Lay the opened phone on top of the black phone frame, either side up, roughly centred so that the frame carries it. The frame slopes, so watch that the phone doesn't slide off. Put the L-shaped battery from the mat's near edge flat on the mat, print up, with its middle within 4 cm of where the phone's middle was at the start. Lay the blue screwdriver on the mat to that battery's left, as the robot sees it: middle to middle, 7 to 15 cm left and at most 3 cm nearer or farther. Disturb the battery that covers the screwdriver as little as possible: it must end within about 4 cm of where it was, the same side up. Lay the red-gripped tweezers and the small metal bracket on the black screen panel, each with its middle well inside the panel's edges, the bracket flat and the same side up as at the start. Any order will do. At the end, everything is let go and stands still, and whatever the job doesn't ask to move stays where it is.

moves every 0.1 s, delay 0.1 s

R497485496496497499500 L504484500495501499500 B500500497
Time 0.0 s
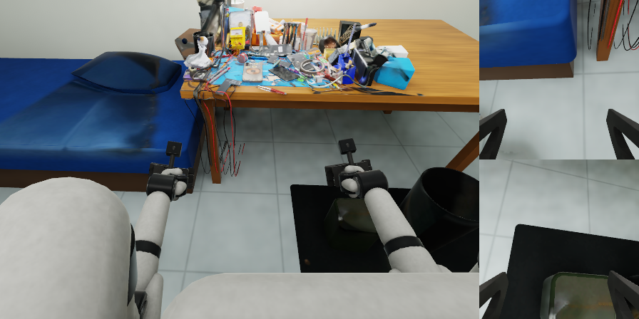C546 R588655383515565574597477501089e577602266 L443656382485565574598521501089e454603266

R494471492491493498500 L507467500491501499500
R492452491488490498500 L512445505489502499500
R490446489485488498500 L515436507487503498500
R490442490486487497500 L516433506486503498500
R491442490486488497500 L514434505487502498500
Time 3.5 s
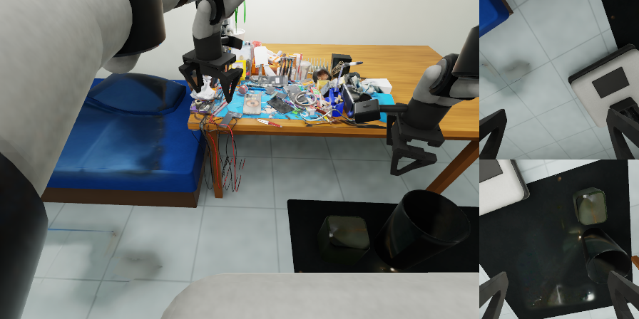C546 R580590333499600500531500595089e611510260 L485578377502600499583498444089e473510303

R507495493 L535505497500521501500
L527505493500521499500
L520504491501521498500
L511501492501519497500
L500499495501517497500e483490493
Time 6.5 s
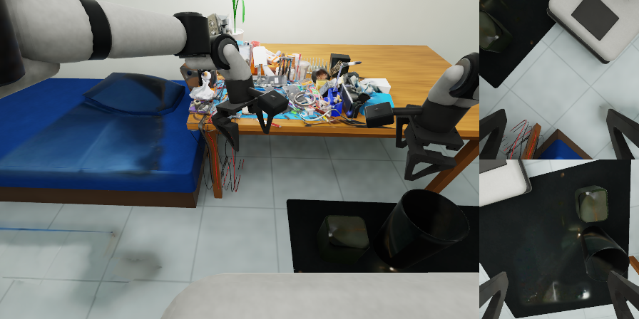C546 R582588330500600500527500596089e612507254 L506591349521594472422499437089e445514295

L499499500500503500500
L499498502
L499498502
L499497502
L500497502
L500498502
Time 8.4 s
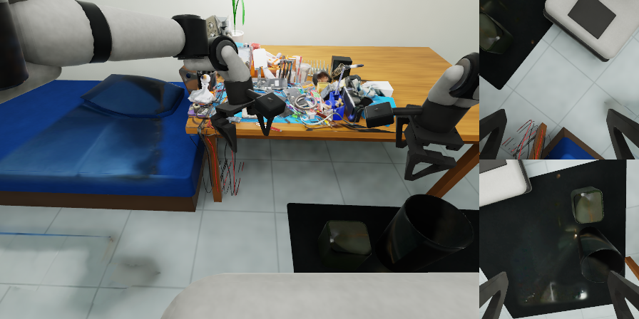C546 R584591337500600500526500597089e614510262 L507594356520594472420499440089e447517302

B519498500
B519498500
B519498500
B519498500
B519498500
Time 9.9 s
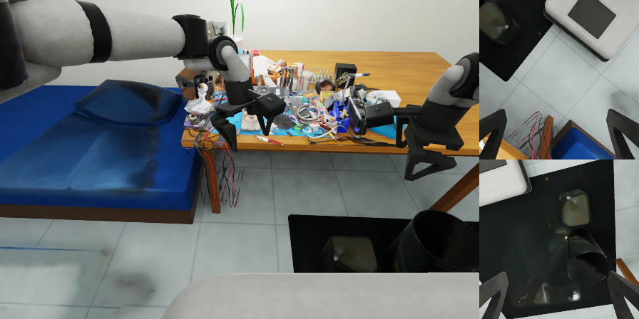C546 R583587332500600500526500596089e614507256 L507591350520594471420499440089e446514296

B519498500
B519498500
B519498500
B519498500
B519498500
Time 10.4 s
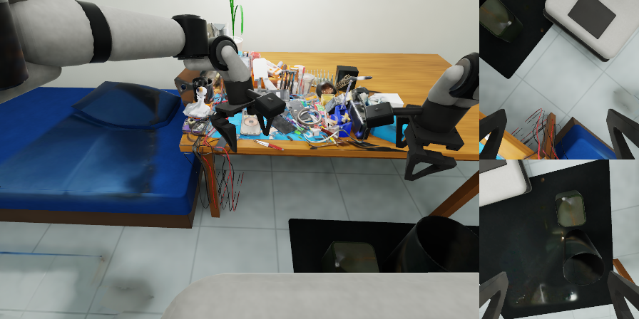C546 R583588333500600500526500597089e614507258 L506592352520594472420499440089e446515297

B519498500
B519498500
B519498500
B519498500
B519498500
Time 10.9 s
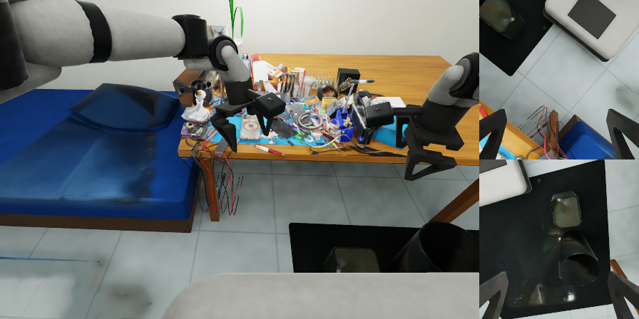C546 R581590332500600500525500597089e612509257 L504593350521594472421499439089e444517295

B519499500
B519499500
B519499500
B519498500
B519498500
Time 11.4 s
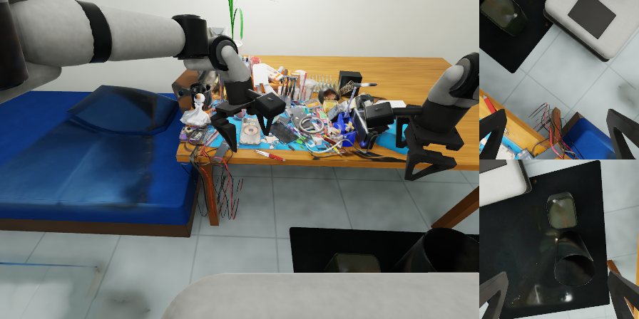C545 R582586333500600500525500597089e614505258 L505589351521594472421499439089e445513296

B519498500
B519498500
B519498500
B519498500
B519498500
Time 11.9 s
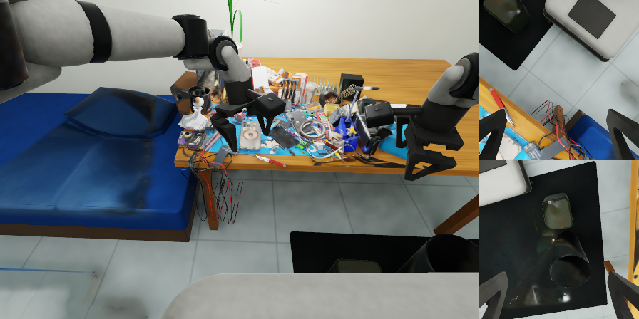C547 R580588328500600500527500596089e610508253 L503592347520594471420499440089e443515294

B519498500
B519498500
B519498500
B519498500
B519498500
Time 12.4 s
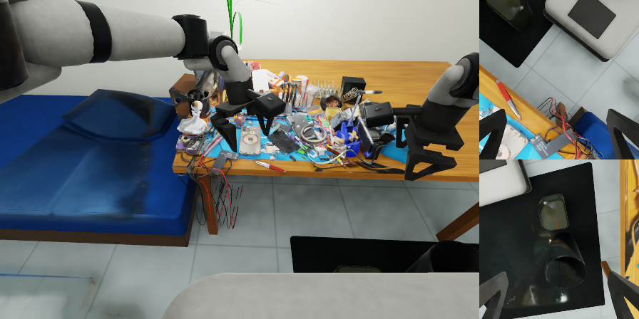C547 R581585335500600500526500597089e611504260 L504588354520594471420499440089e444512300

B519498500
B519498500
B519499500
B519499500
B519499500
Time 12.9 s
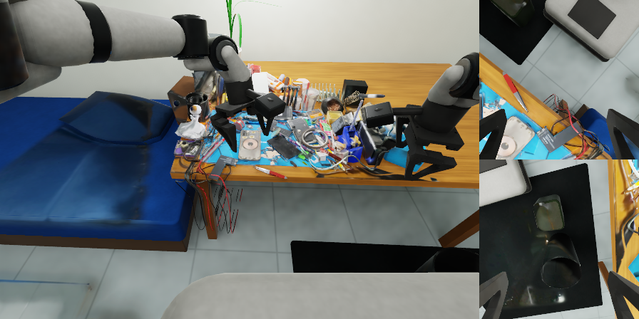C547 R586589330500600500525500597089e617509255 L509593348521594472421499439089e449516294

B519498500
B519498500
B519498500
B519498500
B519498500
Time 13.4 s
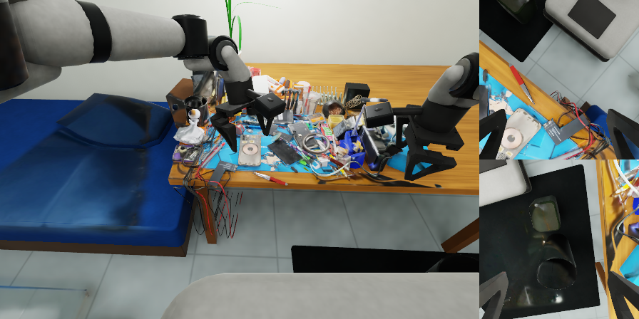C546 R583588332500600500525500597089e614507257 L506591351521594472421499439089e446515296

B519498500
B519498500
B519498500
B519498500
B519498500
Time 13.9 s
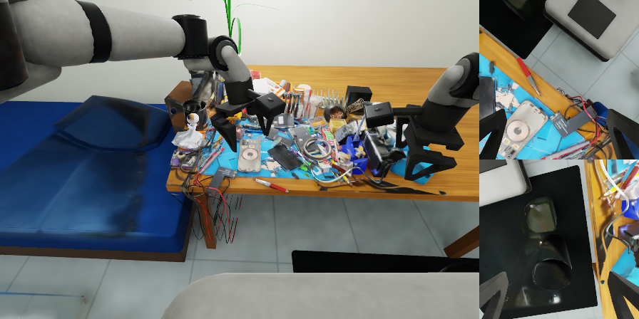C546 R582589332500600500526500597089e613508257 L505593351520594472420499440089e445516297

B519498500
B519498500
B519498500
B519499500
B519499500
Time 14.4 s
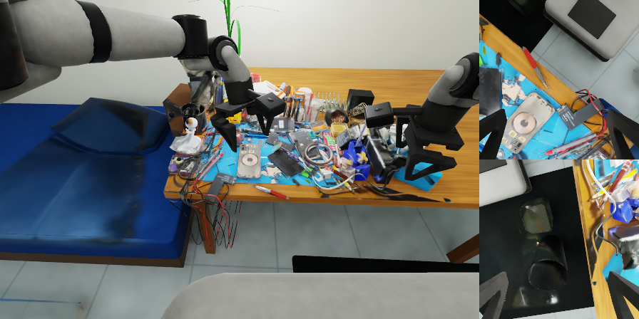C547 R583588326500600500526500597089e613507250 L506592344520594471420499440089e446515290

B519499500
B519498500
B519498500
B519498500
B519498500
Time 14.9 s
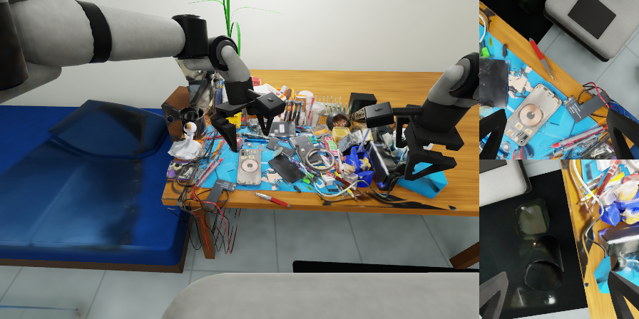C546 R583585329500600500526500597089e613504253 L506589347520594471420499440089e446512293

B519498500
B519498500
B518498500
B518498500
B518498500
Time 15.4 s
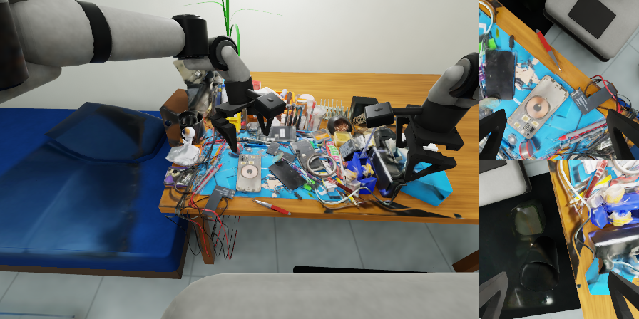C546 R585591334500600500527500596089e615510259 L508595354520594471420499440089e448518300

B519498500
B519498500
B519498500
B519498500
B519498500
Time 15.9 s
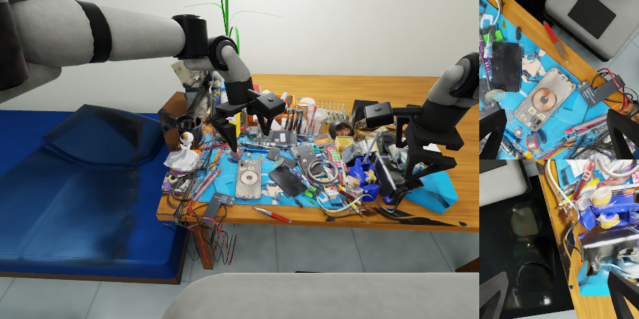C546 R584588334500600500525500597089e615507259 L507592352521594472421499439089e447515297

B519499500
B519499500
B519499500
B519498500
B519498500
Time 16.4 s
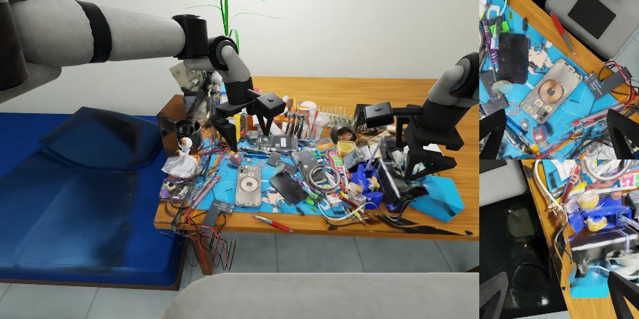C546 R587587334500600500526500597089e618506258 L510591352520594471420499440089e450514298

B519498500
B519498500
B519498500
B519498500
B519498500
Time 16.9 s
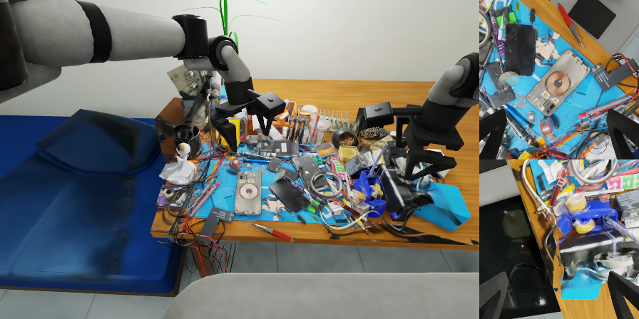C547 R584590335500600500524500597089e616509261 L507594352521594472421499438089e448517297

B519498500
B514499500
B509499500
hold
hold
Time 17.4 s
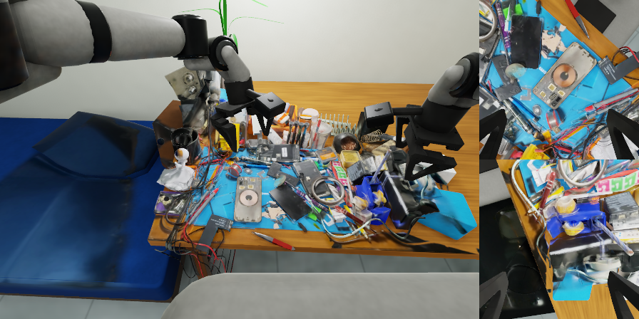C546 R583591327500600500526500597089e614510251 L507594345520594472420499440089e446518291

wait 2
L500510498503506500494
L500521495506512501494
L500529492507515502500
L500533489507516502500
L503532489507517502500
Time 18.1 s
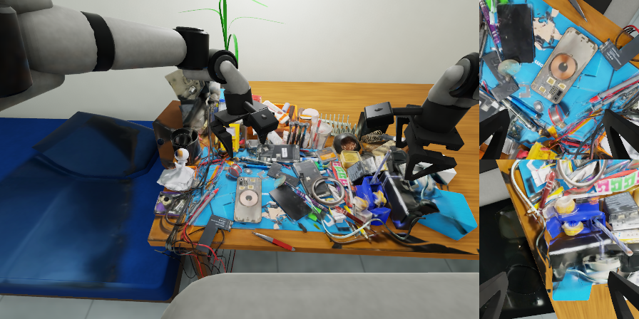C546 R583591327500600500526500597089e614510251 L505602345514597478412502452083e446520292

L502531490507517502500
L502531490507517502500
L502532489507516502500
L503532488507516502500
L503530489506516501500e499515503
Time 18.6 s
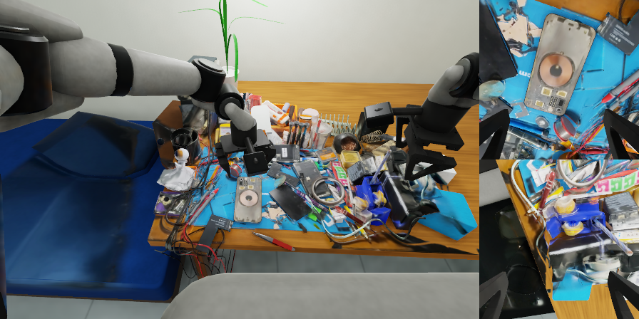C546 R583591327500600500526500597089e614510251 L504618341505599489402502478083e447525293

L503518492503511500500e499512502
L502517492502509500500
L502514496504509501500
L503515494504509501500
L503513492502507500500
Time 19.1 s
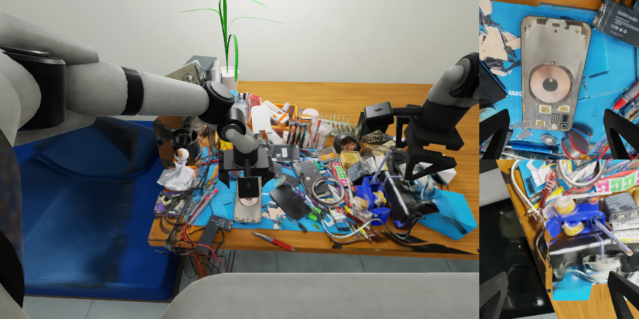C546 R583591327500600500526500597089e614510251 L504628339501600497400501497083e448530295

L503511494501505500500
L502508498501503500500
L502508497501502500500
L501508497501502500500
L501508498
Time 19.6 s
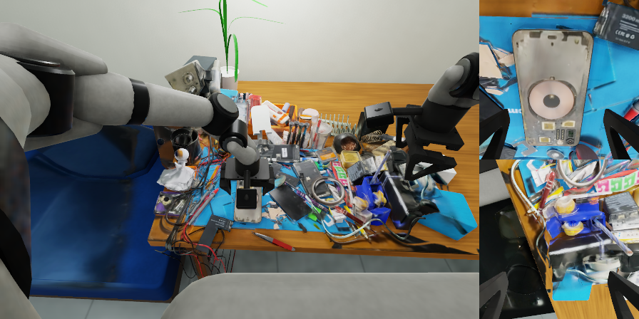C546 R583591327500600500526500597089e614510251 L504633337500600499400500504083e448532295

L502508498500502500500
L501506498
L500503499
hold
hold
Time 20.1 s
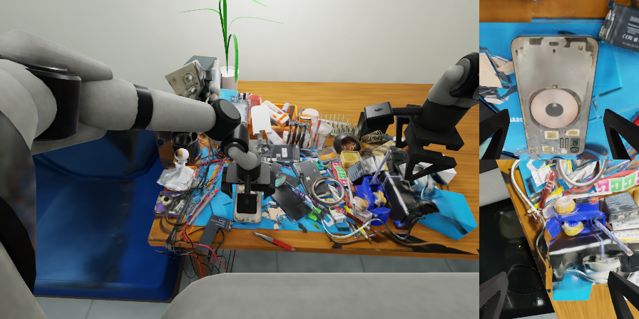C546 R583591327500600500526500597089e614510251 L505635337501600499400501506083e449534296

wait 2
L500506498
L502511496
L502514496
L501513499
L500509501
L500505500
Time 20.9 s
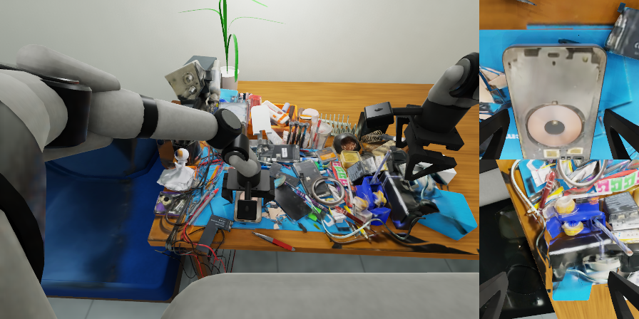C546 R583591327500600500526500597089e614510251 L506641336500600499400500506083e449537296

hold
hold
L500499501501500501477
L500499501501500501477
L499499500500500500487
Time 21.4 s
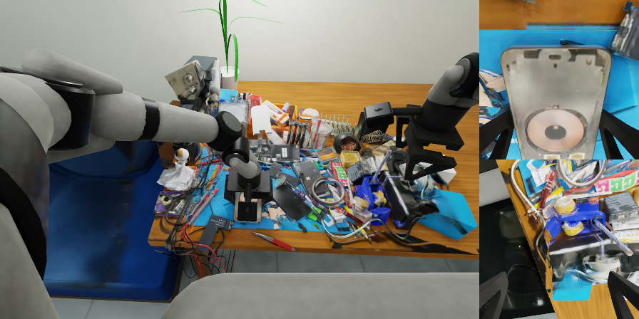C546 R583591327500600500526500597089e614510251 L506642336501600499400501506073e450537296

L500499499500500500489
L499499500500500501489
L500499499500500500489
L500484499
L499469500
L502459501
L500458506
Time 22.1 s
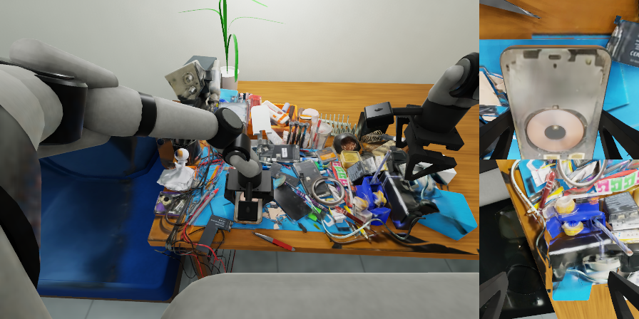C546 R583591327500600500526500597089e614510251 L506637334500600498400500507072e449534296

L502472504
L502487502
L501495500
L502496499
L503497499
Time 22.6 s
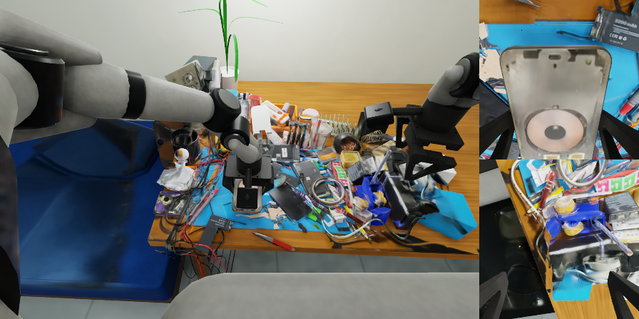C546 R583591327500600500526500597089e614510251 L505629336499600500400499506072e448528294

L503497499
L502497500
L502497500
L501498500
hold
L500498501
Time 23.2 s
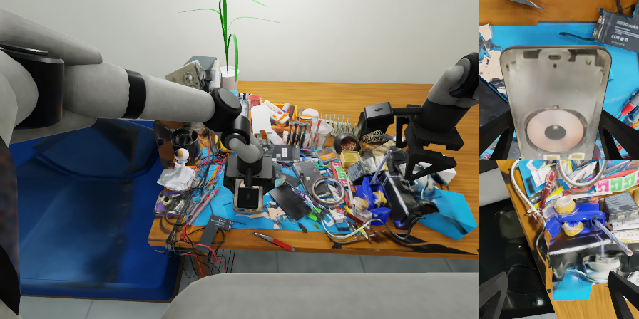C546 R583591327500600500526500597089e614510251 L506628335500600500400500506072e448529294

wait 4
L504499506501493499490
L509500512503485497490
L512500515504481495490
L513500513504482495490
L512500514504482495490
L513499514504482495490
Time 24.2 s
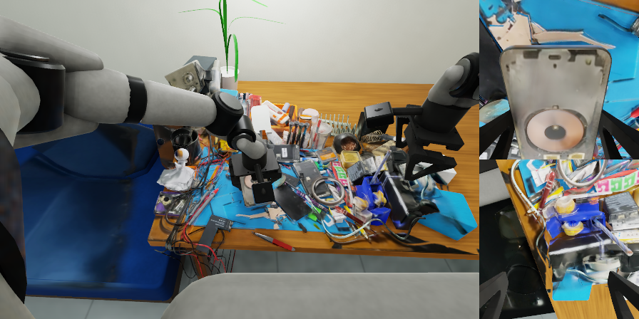C546 R583591327500600500526500597089e614510251 L510628341505600505402506480072e447530294

L514499513503482494490
L514500514503482494490
L514500514504481495490
L515500514504481495490
L520499512504483494490
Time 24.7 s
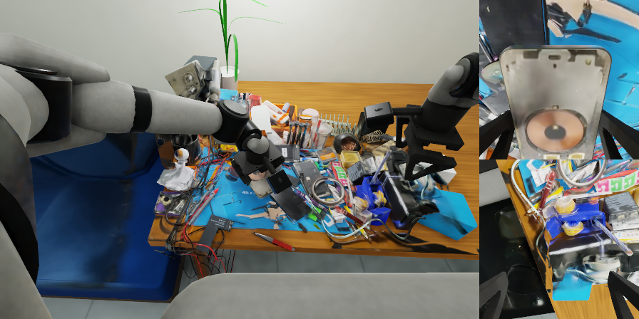C546 R583591327500600500526500597089e614510251 L514629349509599514416515448072e447534295

L519498514504483494490
L517499514504483494490
L517499514505482494490
L516499514505482494490
L517500513504482494490
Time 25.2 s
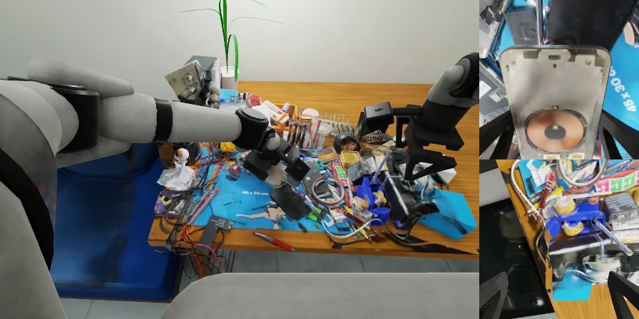C546 R583591327500600500526500597089e614510251 L521629357511596525438526426072e451541298

L517499515504482494490
L517499515504482495490
L513500515504482495490
L514500514504482495490e517523503
L513501515504482495490
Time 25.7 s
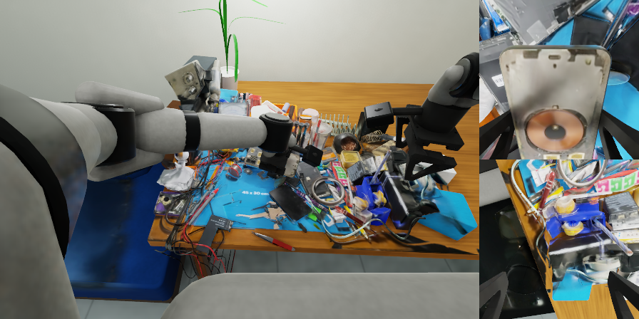C546 R583591327500600500526500597089e614510251 L528629364510593534468536412072e458549300

L512502515505483495490
L510504519504490497490
L509504522502498499490
L506502522
L506499516
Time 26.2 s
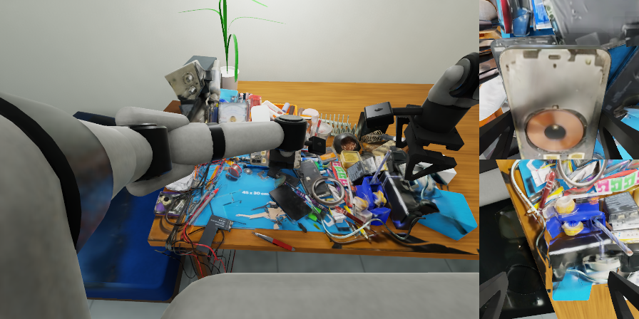C546 R583591327500600500526500597089e614510251 L531632372508592539488540409072e466558301

L506501511
L504503510
L502503509
L502502507
L503501507
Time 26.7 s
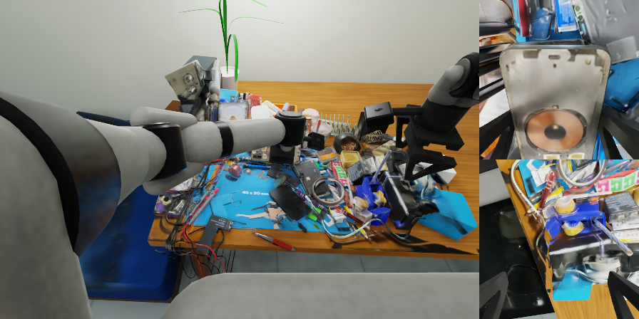C546 R583591327500600500526500597089e614510251 L532634378508591540487541409072e471558302

L502500505
L502500504
L502500503
L501500501501500501514
L500500498501500501509
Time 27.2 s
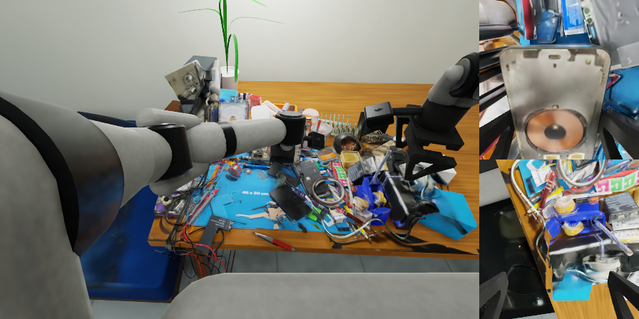C546 R583591327500600500526500597089e614510251 L533635379508591540487541410073e473559302

L500499499501500501507
hold
hold
hold
hold
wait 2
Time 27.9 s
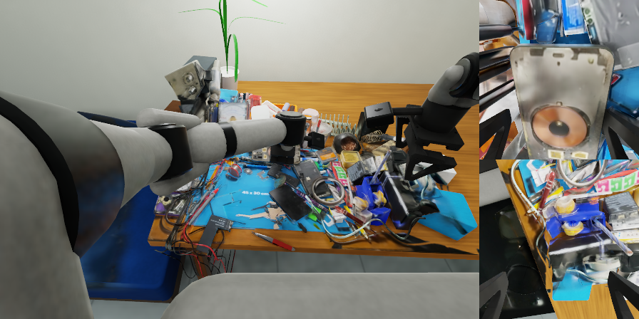C546 R583591327500600500526500597089e614510251 L533635379508591540487541410081e473559302

hold
hold
hold
L499487493
L497476487
L492479480499509501462
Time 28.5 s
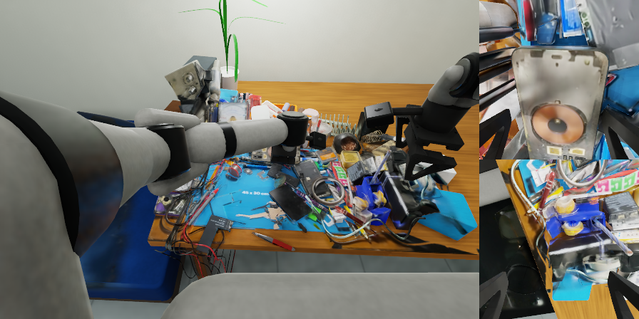C546 R583591327500600500526500597089e614510251 L534632377508591541487542410081e470558302

L478491480497515504462
L470502476496518506475
L470503475496518506495
L474501474497519505500
L474499476497518506500
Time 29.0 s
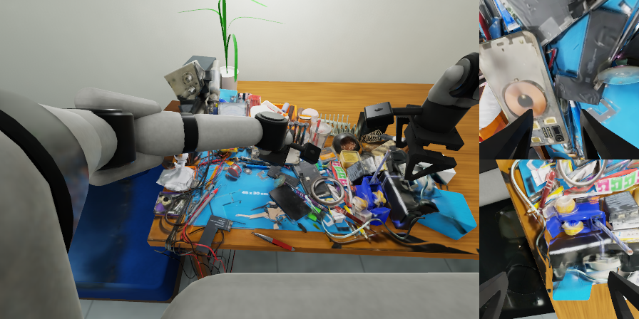C546 R583591327500600500526500597089e614510251 L526629365513593535460537416042e456549299

L473501476497519506500
L475500476497519506500
L474500476498519506500
L474500475497519505500
L475499476497519505500
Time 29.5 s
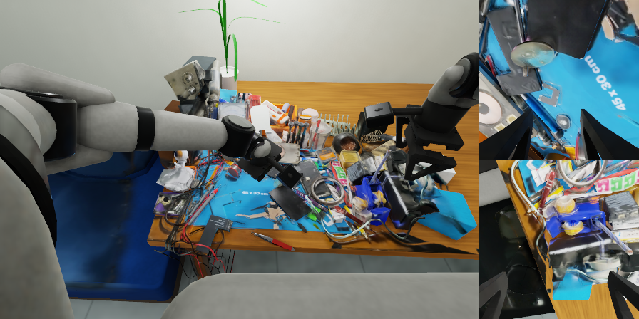C546 R583591327500600500526500597089e614510251 L515631352515596525430528434042e444540294

L474499477498519505500
L476499475498519505500
L476500475497519505500
L476499476497519505500
L476499476498519505500
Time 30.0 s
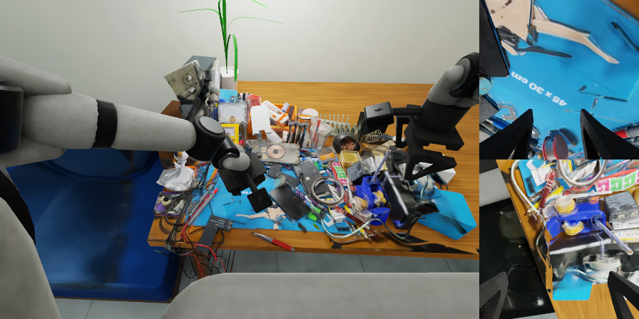C546 R583591327500600500526500597089e614510251 L504632339513598515410518461042e438532288

L477500475498519505500
L478500474497519505500
L478499475497519505500
L477499475498519505500
L477499475498519505500e492492490
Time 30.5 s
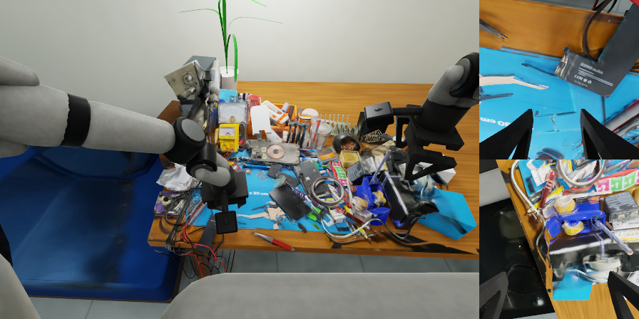C546 R583591327500600500526500597089e614510251 L493633326508599507401509494042e435526284

L478499475497519504500e493493491
L486499484497511502500
L488500486498509502500
L489499486498511503500
L487500484498511503500
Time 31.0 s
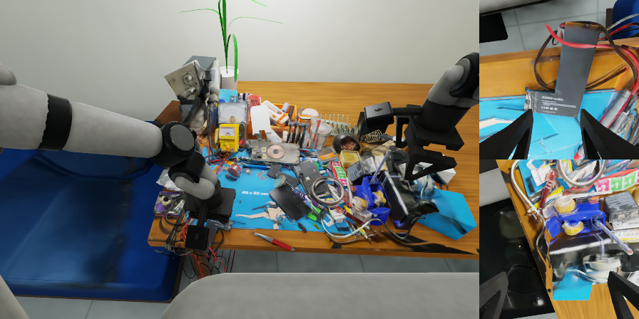C546 R583591327500600500526500597089e614510251 L485634317503600502402503520042e433524281

L491499490499508502500
L494502492499505501500
L496504495
L497505494499502500500
L497506495
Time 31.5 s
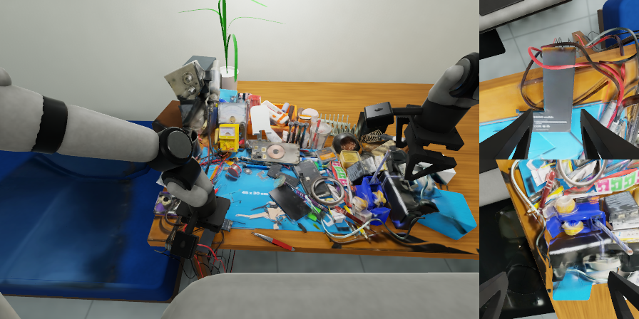C546 R583591327500600500526500597089e614510251 L481635314501600502405500530042e432523280

L497507495498502501500
L497507495
L496505496
L498502497
L498500498
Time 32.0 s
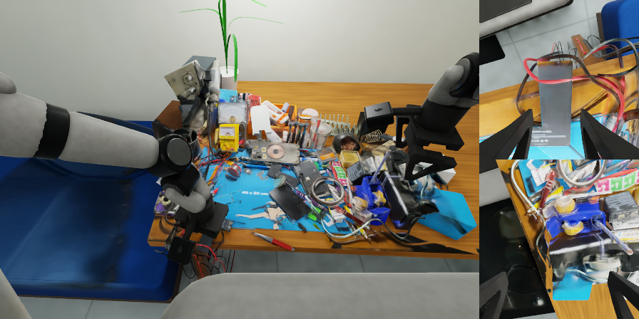C546 R583591327500600500526500597089e614510251 L480638312500600500405500532042e432524281

hold
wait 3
L498502497
L498503494500498500500
L499507495
L500509498
